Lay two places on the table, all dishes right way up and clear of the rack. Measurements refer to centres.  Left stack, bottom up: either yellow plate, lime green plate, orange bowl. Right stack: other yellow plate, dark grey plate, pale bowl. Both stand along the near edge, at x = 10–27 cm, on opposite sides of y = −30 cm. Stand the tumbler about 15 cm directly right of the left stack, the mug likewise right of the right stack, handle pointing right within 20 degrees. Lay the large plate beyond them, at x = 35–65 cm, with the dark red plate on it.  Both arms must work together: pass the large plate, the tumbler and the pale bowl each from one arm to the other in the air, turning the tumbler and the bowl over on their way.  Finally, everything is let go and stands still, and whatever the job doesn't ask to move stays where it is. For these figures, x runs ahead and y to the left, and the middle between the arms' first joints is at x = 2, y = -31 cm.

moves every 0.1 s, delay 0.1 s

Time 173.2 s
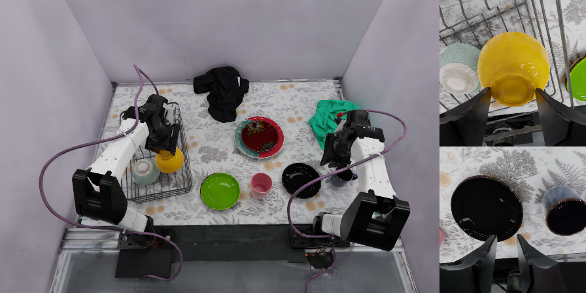C560 R588707355490594533596517480025 L447700365509596528599494487055

R455484506503501520500 L503453489500496480490
R462485505502501518500 L502460490500496482490
R460483505503500519500 L507461491502495480490
R458481506503499520500 L513461491502494478490
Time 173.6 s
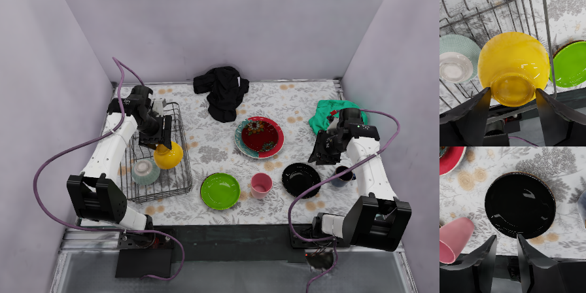C560 R577704356477591535593532480025 L446692364521594527598480493055

R463483505503499517500 L513465492503495480490
R461480506504499518506 L521463494503494478490
R459477509505499520506 L529463495504494475490
R466480510505499517505 L528466496504496478490
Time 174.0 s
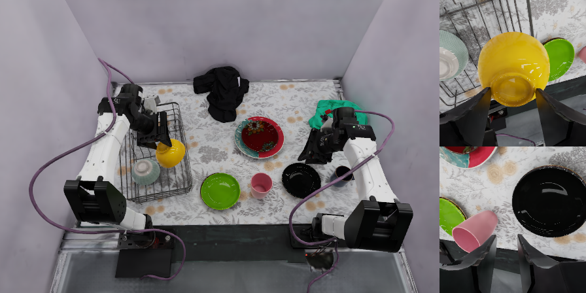C560 R566701356463586535587545481030 L449687363535590527593464499055

R463477511505498519500 L534465497504495476490
R461475511505499520500 L541465499504495473490
R468478510505499517500 L535469500505496477490
R467476509506498518508 L542471498504498476490
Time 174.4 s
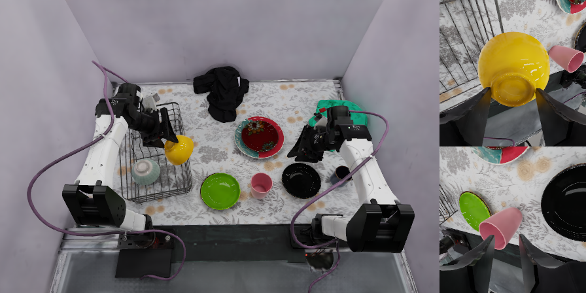C560 R556696357450579536579558482031 L457682363549582531585447505055

R467475509506498519508 L548473498504500475490
R469477508505498517506 L546475498504501477490
R466476506505497518500 L549473497505501475490
R466476506504497520500 L550470498506501473490
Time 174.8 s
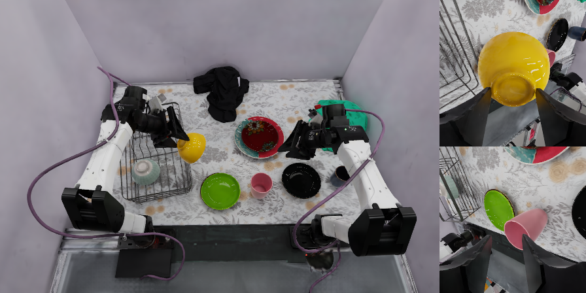C560 R548690358440570539571569485038 L467681363561573531575434506055

R471480505503497517500 L544471498506502475490
R469479504503496519507 L545470497506503473490
R467478503503496521507 L544469499506503470490
R465476502503494523507 L543473496507503468490
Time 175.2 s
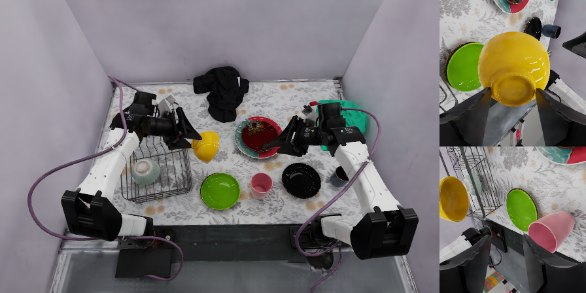C560 R540684359430559539560579488044 L478680362574559532561421507055

R464472502504494524500 L542472495507503467490
R466470503505493523500 L536472495509503467490
R468471503505493523500 L530472497510503467490
R477478502505494517500 L521470498511504474490
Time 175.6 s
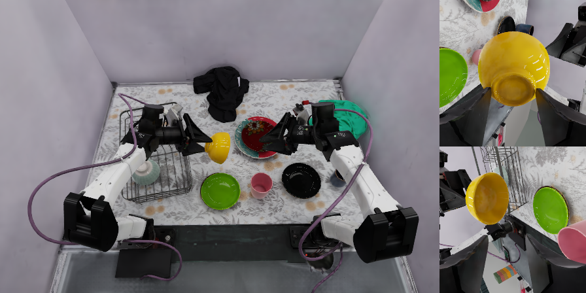C560 R530677360418543537543590492047 L488684361585540533540409509055

R481479502505494516500 L517470498511504476490
R483481501504494515500 L514469497512504477490
R483483500504494514500 L513477494510504478490
R487488500503495511500 L510479493508505483490
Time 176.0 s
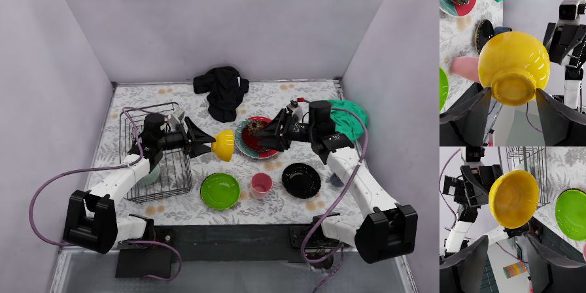C560 R525672360412531535531595495047 L491684361591524535523403507055

R489490501503495509500 L509477496509504485490
R491493501503496508500 L507479497509504487490
R491495501502495508500 L506486495507504488490
R491498500502495508500 L506490495506504488490
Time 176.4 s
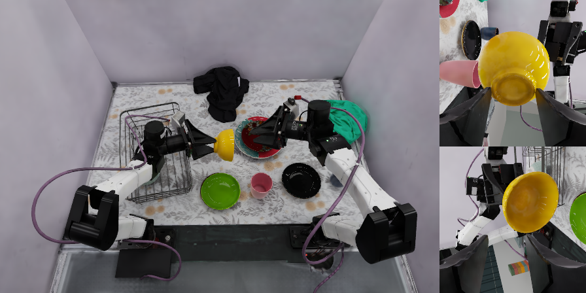C560 R522668360409523534524597498047 L492684361593513535512401505055

R491497501502495507500 L506489495506504488490
R491497500502496507500 L505488495507503488490
R493499500502496505500 L504484494507503491490
R495502500501497504500 L504482494508503493490
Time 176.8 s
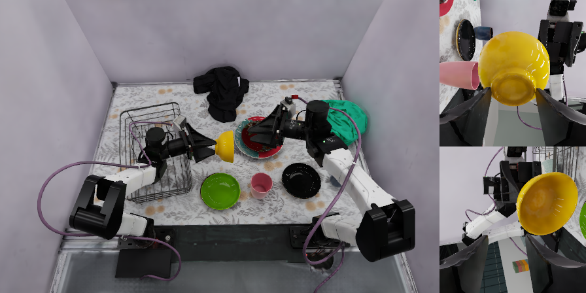C560 R520665360407517532518598499047 L493687361593507535505400506055

R497505501501497502500 L504480495507503495490
R498507501 L504483495506503496490
R499508501 L503487495505503497490
R499508500 L503488495505503497490
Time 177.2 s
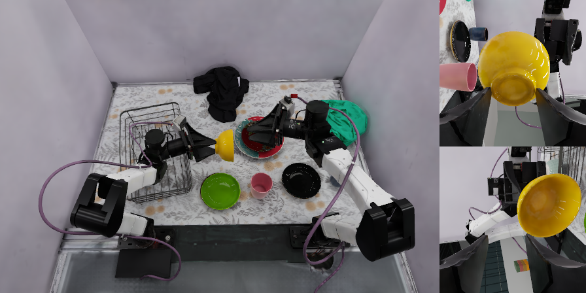C560 R519665360406516531516599500047 L493685360594503535502400503055

R499507500 L503489496504503498490
R500504500 L502492498503502498490
L501495499
L500496501
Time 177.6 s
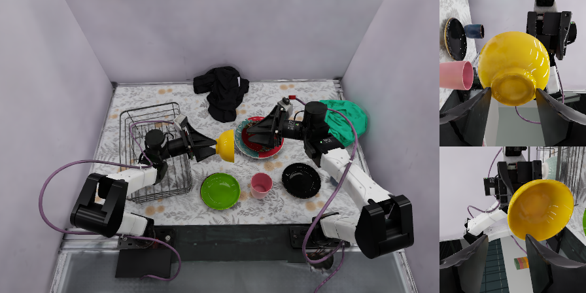C560 R519666360406515530516599500047 L493682359595500532500400500055

L500498502
L500499502
hold
hold
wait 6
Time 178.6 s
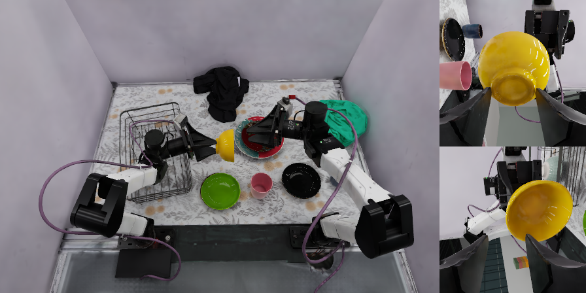C560 R519666360406515529516599501047 L494682359595499532500400499055

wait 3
R490500501499502499500
R480499502
R472499502499502498500
R472498504500503499500
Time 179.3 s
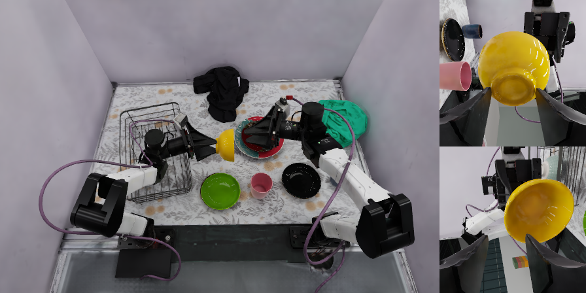C560 R514668358405517527518598500047 L494682359595500532500400500055

R477494508501505500500
R484488510502505501500
R487485510503505502500
R488484510504504503500
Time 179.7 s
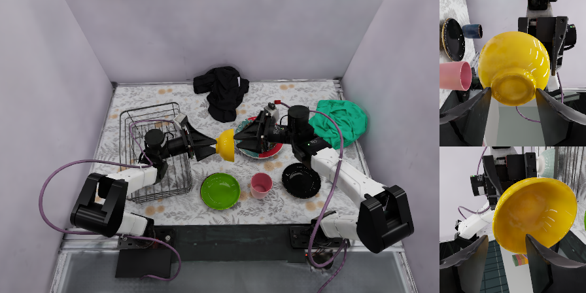C560 R509672358406521527521598497047 L494682359595500532500400500055

R488483508505503504500
R488483508505503504500
R488483508505503504500
R488484507504503503500
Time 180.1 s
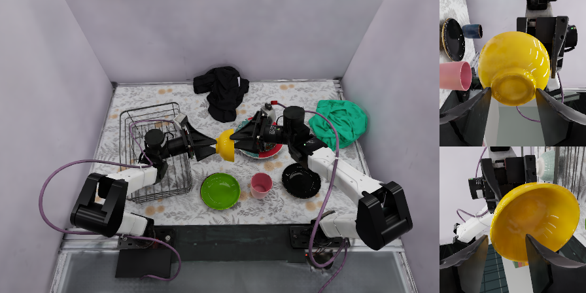C560 R506672358406521528521598497047 L494682359595500532500400500055

R490484507504502503500
R493483507504502504500
R495481508504503504500
R496480507504503504500
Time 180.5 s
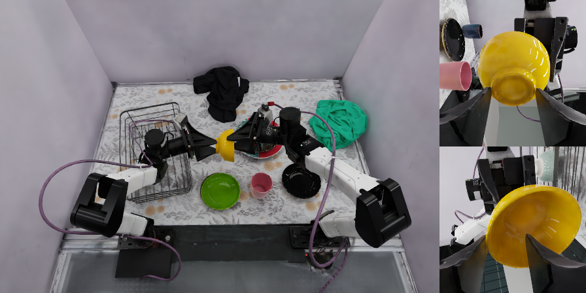C560 R504673358406521528521598497047 L494682359595500532500400500055

R497480506504502504500
R497480506504502504500
R497482505504502504500
R498487504503501503500
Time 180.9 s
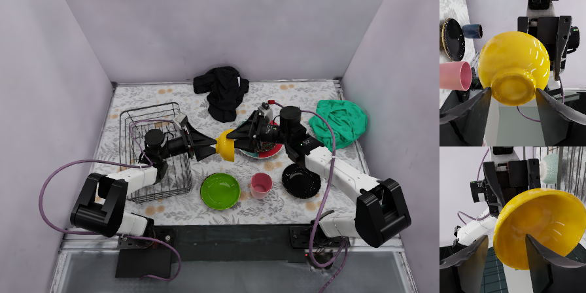C560 R503670359406518529519598499047 L494682359595500532500400500055

R499494502
R500497501
hold
hold
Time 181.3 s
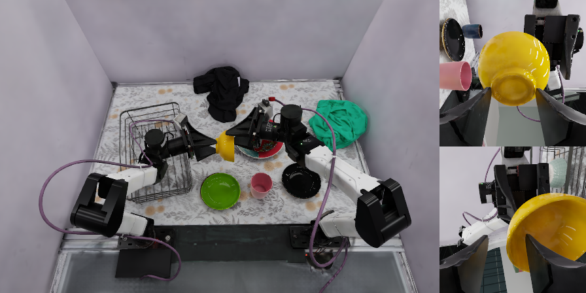C560 R503668360406516530517599500047 L494682359595500532500400500055

hold
R500502500
R500502500
R500502500
R500502500
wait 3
R500501499500500499460
R500501499500500499460
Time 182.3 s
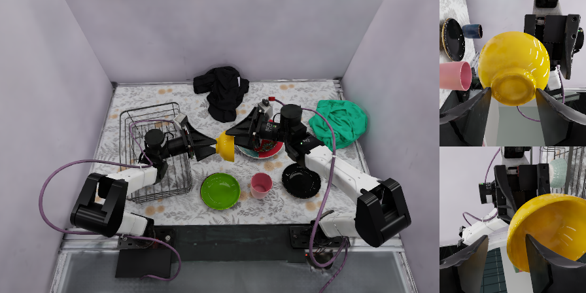C560 R503668360406516530517598500036 L494682359595500532500400500055

R500501499500500499464
R500500500500500500493
R500499499500500500495
R500499499500500500495
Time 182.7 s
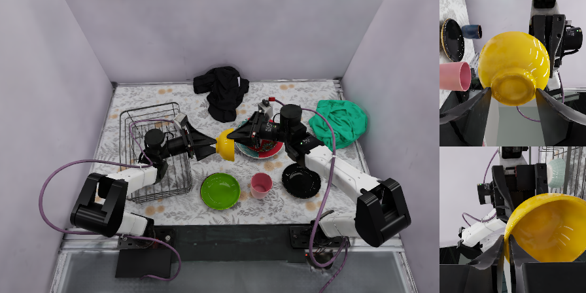C560 R503669360406517530518598500005 L494681359595499532500400499055

R500499499500500500495
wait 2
L500501499500500501522
L500502499500500501522
L500502500500500501521
hold
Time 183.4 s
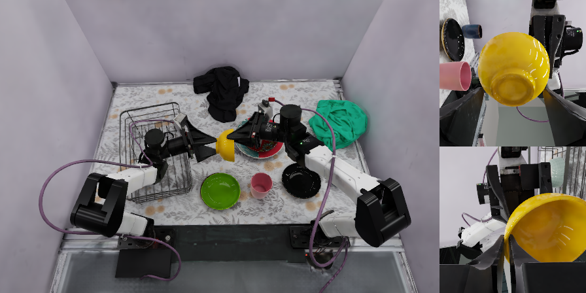C560 R503669360406518530518598498005 L494682359595500532500400500076

R500497500
R500497500
R500497500
R504502497502498497495 L491500499
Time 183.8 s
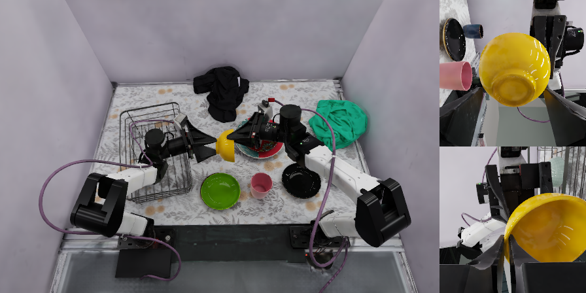C560 R503669360406518530518598498005 L494682359595500532500400500076

R507507495503497494495 L483502499500500501500
R500518488504494487495 L476508501500497506500
R493527482504491482495 L470514503500494512500
R486535478504489477495 L474518502499492516500
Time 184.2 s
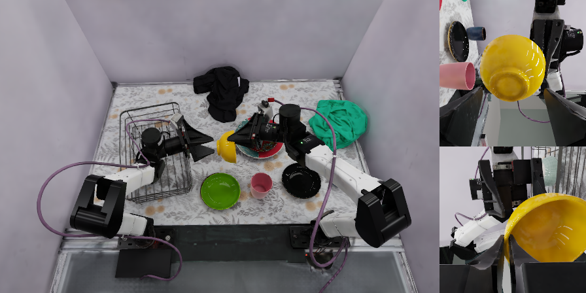C560 R503672358407525528526596503005 L488683361593504536504400499076

R483542477504488474495 L478522502498492519500
R484549479503489472495 L482524503497492521500
R486552481503489471495 L481527504496491522500
R489548481504489471495 L477527503495490523500
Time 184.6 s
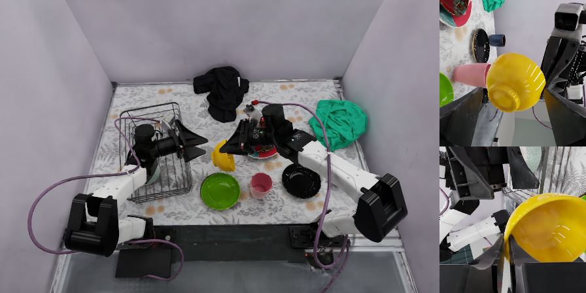C560 R495680350411543518546588514005 L483687362588519542522402499076

R490543481505488472495 L474525501495491524500
R493540482506488472495 L471522500495491524500
R496539483507488472495 L469520499495492524500
R499539484507488472495 L467520497494493524500
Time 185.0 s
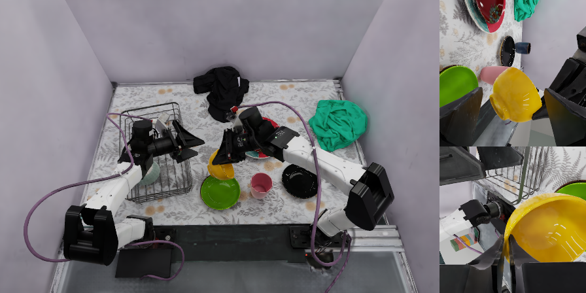C560 R489687344422561511562574527005 L477691363578538549542409503076

R501538485508488472495 L465519496493493524500
R503537486508488472495 L463518495493494524495
R504536486509488473495 L462517494493494524495
R506534487510488473495 L461517493492495524495
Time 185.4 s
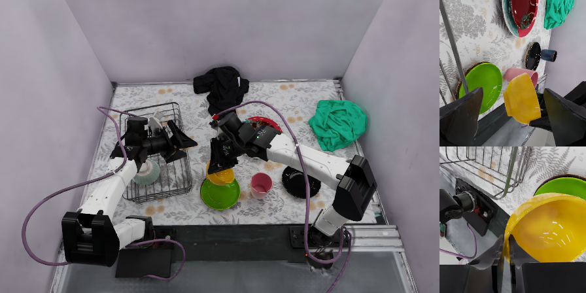C560 R486694340436576509571555543005 L468694363565556551561421510072

R508532488511488473495 L460517493492495524500
R509530489512488473495 L459517493491495524500
R510529491512488473495 L458518493490495523500
R512527492513488474495 L458518493490496523500
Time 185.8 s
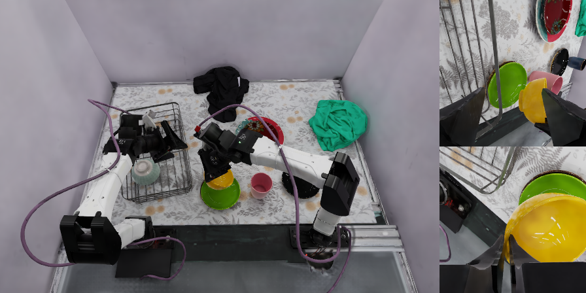C560 R484700335450586511573535559005 L457696362548571551576437515071

R514526494514488474495 L457517493490496523500
R516523496516488475495 L457516492490497524500
R516521497517487476495 L456515492490497524500
R515521499517487477495 L456514492490498523500
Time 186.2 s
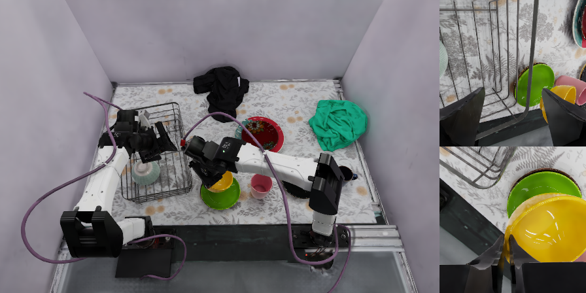C560 R483704332464591518568513572005 L446699362530583547588457521071

R514522500517488478495 L456513493489498522500
R512531498514490480495 L456512493489498521500
R511538496511491482495 L457512493490498520500
R512532498507495486495 L468509493492498515500
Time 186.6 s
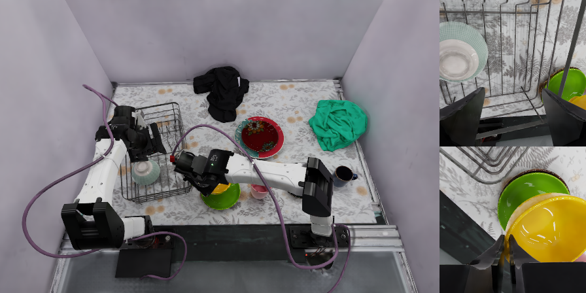C560 R482708329473592527559494580005 L435701361512591541594477524071

R513535502505498489495 L469510493492498514500
R515535505503500491495 L472510495493498513500
R514535505502500492495 L472510496493498512500
R513533505502501492495 L476512496494498510500
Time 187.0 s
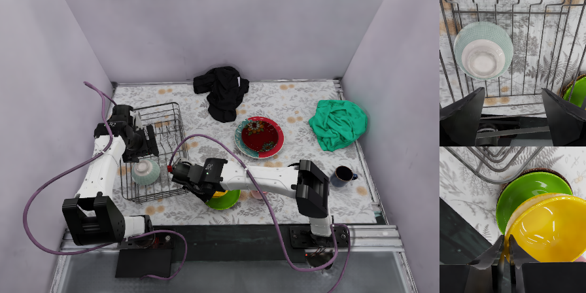C560 R483714328476593528556490582005 L428704360501593536596490524071

R512530505502501493495 L480512496495498508500
R512528505502501493495 L484513496495497506500
R513526504501501492495 L486514496496497505500
R513525504501501492495 L487516496496497505500
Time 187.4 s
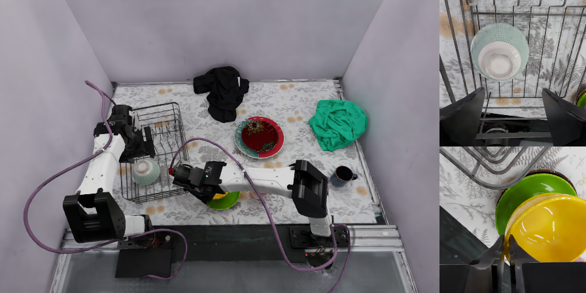C560 R483718328475593529556489582005 L424705360495594534597497524071

R514525503501501492495 L488517496496497504500
R515525503501501492495 L488519495495497504500
R516524503501501492495 L490518495495497503500
R515522503501501492495 L491516495496497502500
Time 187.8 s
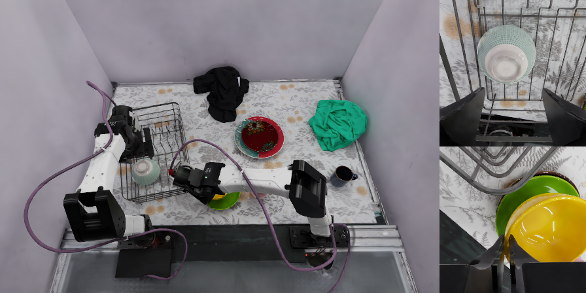C560 R482720328476593529556489582005 L422707360491594533597500524071

R515520503501501492495 L493513495496497502500
R516519503501501492495 L494512495497497501500
R516519503501501492495 L495511495497497501500
R516519503501501492495 L496511495497497500500
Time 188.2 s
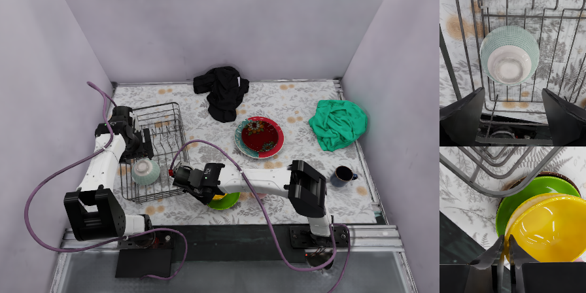C560 R482721328476593529556489582005 L422707360490594532597502525071

R515516502501501493495 L496510495497498500500
R510510502501501495495 L497506498
R505503501 L499503499
R501499501
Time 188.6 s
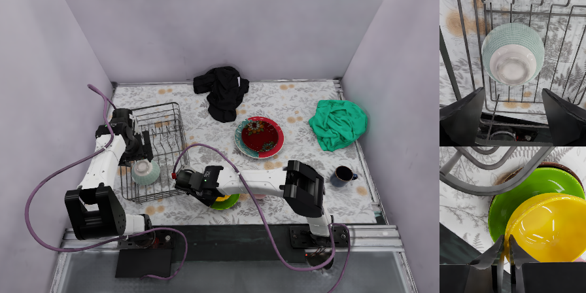C560 R486725329482594530556485582005 L421710359490595530596502526071

hold
hold
hold
R501499499499500500521
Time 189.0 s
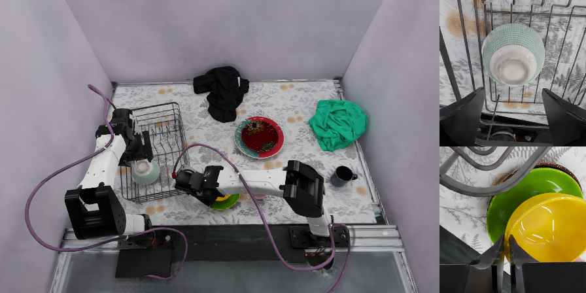C560 R486725329482594530556484581005 L421710359490595530596502526071

R501499500499500500521
R501499499499500500519
hold
hold
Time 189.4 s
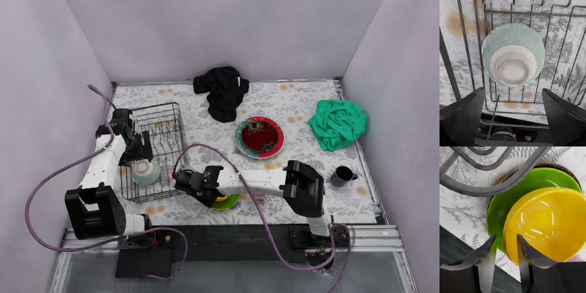C560 R486725329482594530556484581025 L421710359490595530596502526071

hold
hold
R499491498 L499508503499500499500
R498484497 L498516505497500498500
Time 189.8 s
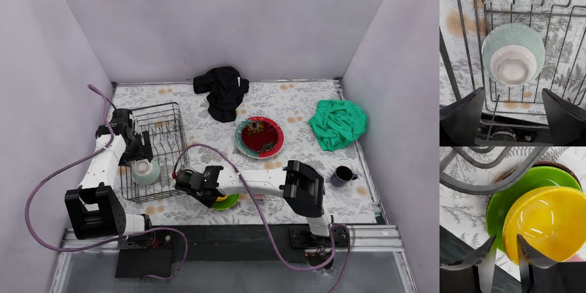C560 R486725329483594530556484581025 L421710359490595530596502526071

R497484497 L498516505497500497500
R495479497 L498516505498500498500
R496479497 L500512504
R496478497 L501510504
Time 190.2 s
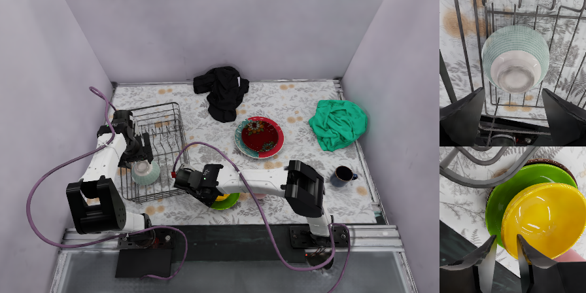C560 R487722329484594530556484581025 L419715359490596526596503528071

R495478497 L501509504
R496480496 L501508504
R497481496 L501508504
R497482495 L501508503
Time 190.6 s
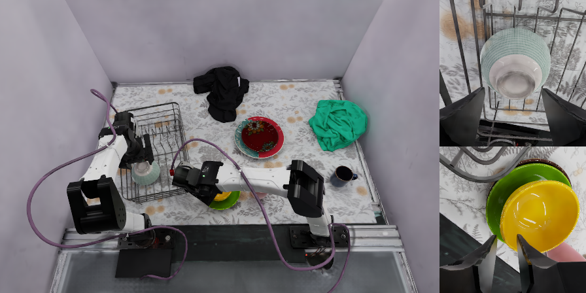C560 R486718329484594530556483582025 L419717359490596527596503528071

R496482495 L501508503
R496483495 L501507503
R496486496 L501506502
R496489497 L501504502
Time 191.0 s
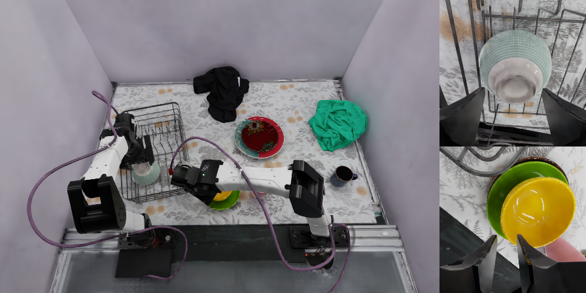C560 R486715328485594530555483582025 L419719359490596527596503528071

R496490497 L501503502
R495490497501501503500 L501502502
R495490497501501503500 L501502502
R495491498501501503500 L501502501
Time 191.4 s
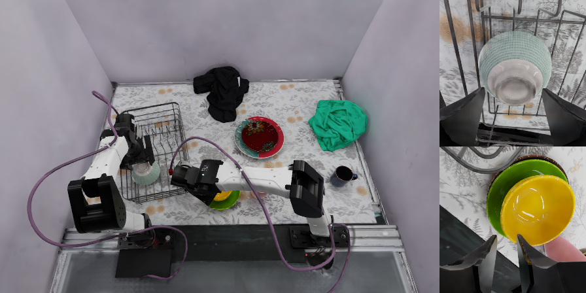C560 R486714328484594530555483582025 L419719360490596527596502528071

R497493500
R499495501
R500496501
R500497501
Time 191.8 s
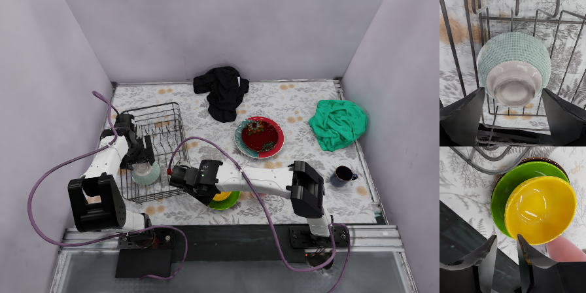C560 R485714327483594530556484582025 L420719360491596527596502527071

R500497501
R500498501
hold
hold
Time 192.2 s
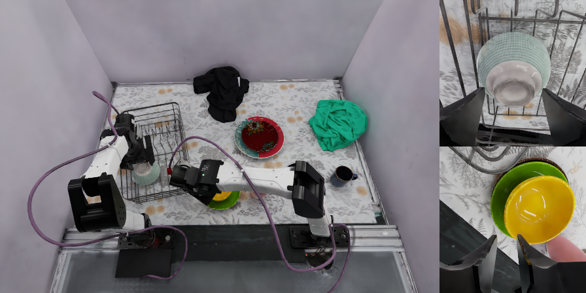C560 R485713327483594530556484581025 L420719360491596527596501526071

hold
hold
L500500500499500499460
L500500500500500499460
L500500500500500499460
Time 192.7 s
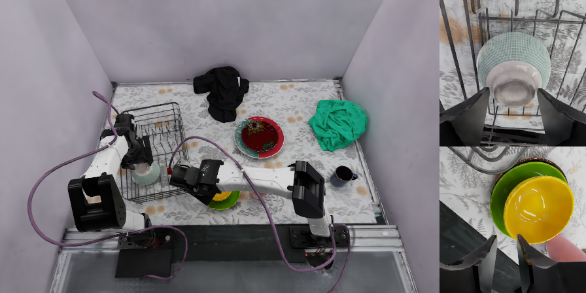C560 R485713327483594530556484581025 L420719360492596527596501526053

L500499500500500500460
L500500500500500500460
L500500500499500500460
R505493503497501503500 L502488499
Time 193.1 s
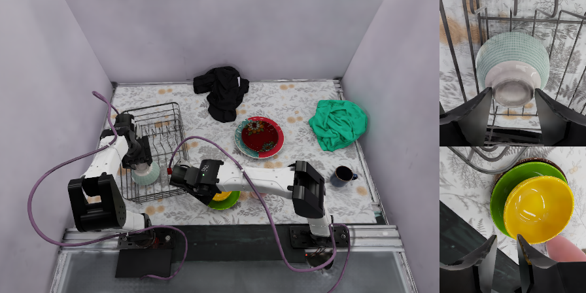C560 R485713327483594531556484581025 L420719360492596527596501526053

R509485507495502506500 L505476498498499500490
R517472511491504512500 L509457496497499500490
R525464515487505516500 L513440497498498500490
R528464515485506518500 L524432498500498495490
R524465512483505519500 L535434495500497489490
